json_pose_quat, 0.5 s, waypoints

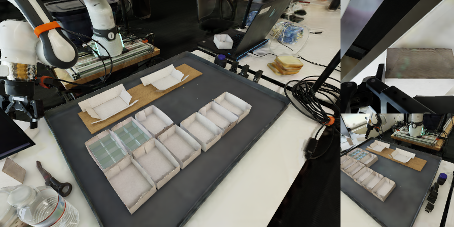R 294 -500 12, 33 -45 -83, 80 60 0, 88. Camera 919 -362 469, -52 47 -72, 66 75 1
{"arm": {"position": [0.294, -0.500, 0.012], "rotation": [0.262, 0.429, 0.854, -0.133], "gripper": 0.088}}

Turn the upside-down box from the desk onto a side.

{"arm": {"position": [0.295, -0.501, 0.013], "rotation": [0.263, 0.430, 0.853, -0.135]}}
